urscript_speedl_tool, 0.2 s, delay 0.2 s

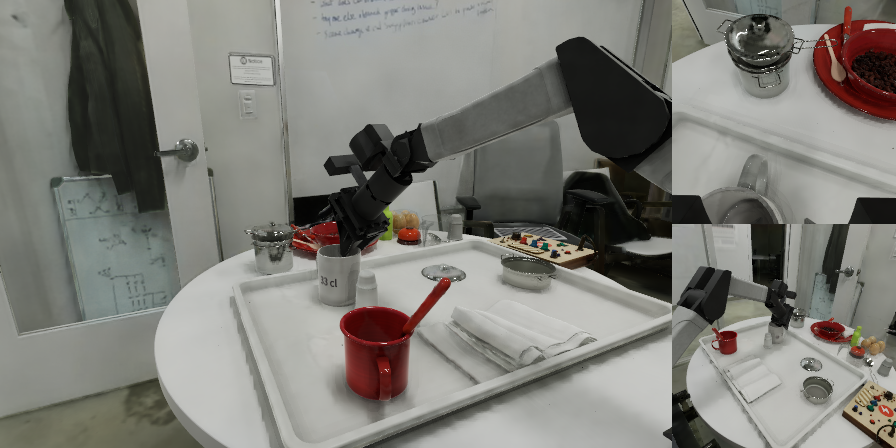R 25 227 664, -49 67 55, 75 0 67, 34. Camera 316, -1 25 97, 100 3 0

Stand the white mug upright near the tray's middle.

speedl(in_tool([0.004, 0.005, -0.001, -0.05, 0.01, 0.04]), a=5)
rq_move(144)
